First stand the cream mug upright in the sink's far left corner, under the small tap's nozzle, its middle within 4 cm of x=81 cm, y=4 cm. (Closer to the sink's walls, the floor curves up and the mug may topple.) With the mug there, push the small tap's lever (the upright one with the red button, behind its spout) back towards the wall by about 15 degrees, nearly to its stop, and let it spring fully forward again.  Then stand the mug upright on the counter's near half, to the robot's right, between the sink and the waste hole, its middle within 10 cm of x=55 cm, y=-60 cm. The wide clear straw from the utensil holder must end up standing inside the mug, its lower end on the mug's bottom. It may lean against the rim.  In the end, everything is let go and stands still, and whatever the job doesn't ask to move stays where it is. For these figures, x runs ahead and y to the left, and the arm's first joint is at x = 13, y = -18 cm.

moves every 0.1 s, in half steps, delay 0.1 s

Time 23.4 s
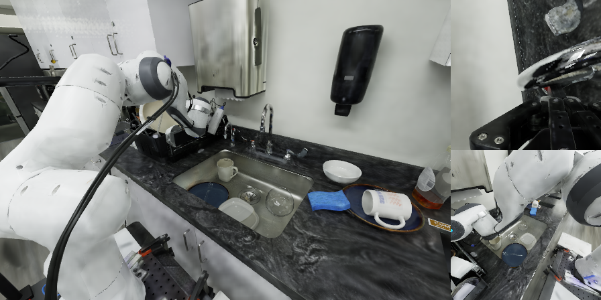C527 R508599509571555544454584471000e443515378

R502516524500494502500
R502516522
R502516522
R500514522
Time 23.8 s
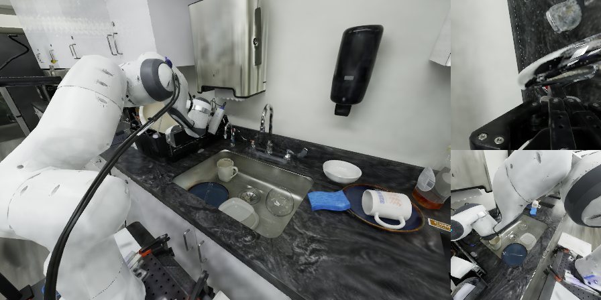C527 R508600510571555544454584470000e444516378

R500514520
R501512514
R501506508
R500502504
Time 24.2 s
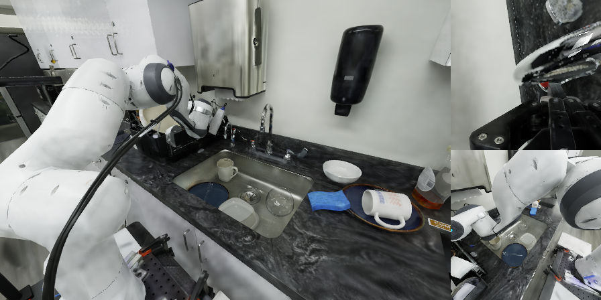C527 R508602512570555546454583469000e445518379

hold
hold
hold
hold
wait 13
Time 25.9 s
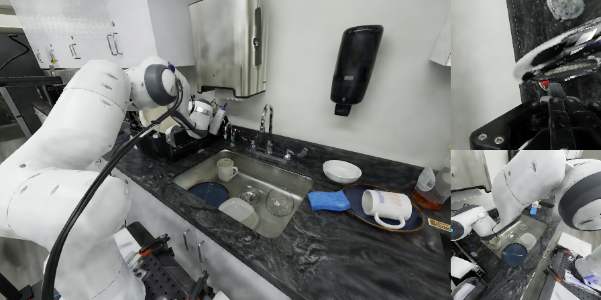C527 R508601512570555546454583470000e445518379

R500502496
R500502496
R500502496
R495498488
R492494481
R485488471
R479480464
